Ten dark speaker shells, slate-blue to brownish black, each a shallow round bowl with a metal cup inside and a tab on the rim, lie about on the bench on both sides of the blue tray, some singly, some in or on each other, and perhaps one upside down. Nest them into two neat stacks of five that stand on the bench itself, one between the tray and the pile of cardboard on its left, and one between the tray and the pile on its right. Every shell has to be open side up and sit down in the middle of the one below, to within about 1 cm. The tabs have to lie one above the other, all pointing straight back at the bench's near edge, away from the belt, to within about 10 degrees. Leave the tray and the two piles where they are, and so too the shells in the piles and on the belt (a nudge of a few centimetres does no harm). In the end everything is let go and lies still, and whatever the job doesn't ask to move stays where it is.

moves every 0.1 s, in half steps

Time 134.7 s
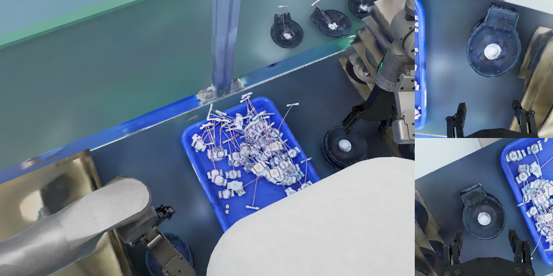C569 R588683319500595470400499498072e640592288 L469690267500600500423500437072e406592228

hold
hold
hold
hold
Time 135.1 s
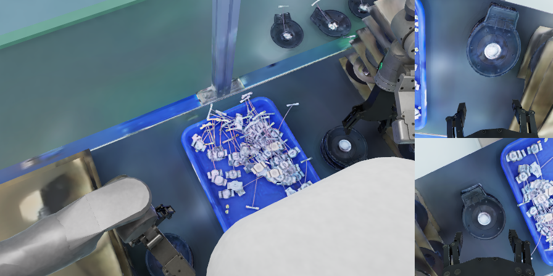C569 R588683319500595470400499498072e640592288 L469690267500600500423500437072e406591228

hold
hold
hold
hold
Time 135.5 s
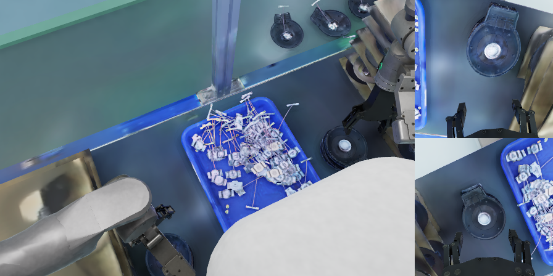C569 R588683319500595470400499498072e640592288 L469690267500600500423500437072e406591228

hold
hold
hold
hold
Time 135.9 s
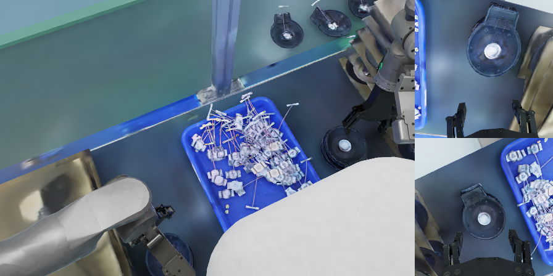C569 R588683319500595470400499498072e640592288 L469690267500600500423500437072e406591228

done
